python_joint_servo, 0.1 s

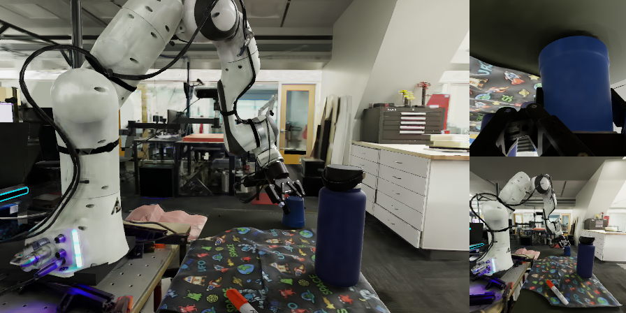R joints 28 35 19 -114 -64 118 145, 483 299 50, 40 -53 -75, 80 60 0, 65. Camera 343 -540 318, -7 99 -12, 100 7 2
arm.servo_j([0.495, 0.604, 0.326, -1.992, -1.120, 2.061, 2.525])
arm.gripper.move(0.065)

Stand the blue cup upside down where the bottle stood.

arm.gripper.move(0.031)
